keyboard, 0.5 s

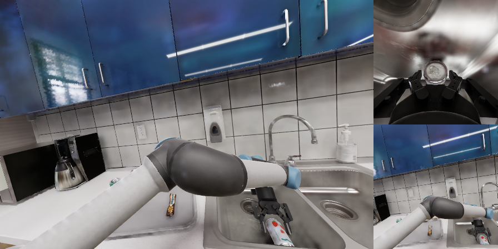R 293 528 432, -14 75 -65, 98 0 -21, 76. Camera 429, -2 11 99, 99 14 0

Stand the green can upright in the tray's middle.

> a32 r84 w8 i12 q4 l1
